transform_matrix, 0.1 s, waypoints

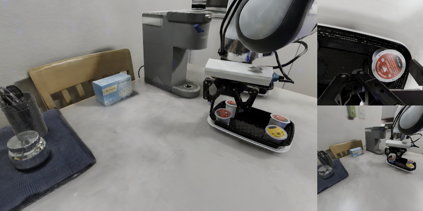R 532 -49 55, 0 0 -100, 97 25 0, 65. Camera 396 412 357, 55 -65 -53, -76 -65 0
matrix: -0.249 0.969 -0.001 0.532 0.969 0.249 0.002 -0.049 0.002 -0.001 -1.000 0.055; gripper: 0.065

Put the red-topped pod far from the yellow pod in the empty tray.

matrix: -0.244 0.970 -0.002 0.531 0.970 0.244 0.003 -0.050 0.004 -0.001 -1.000 0.057; gripper: 0.014
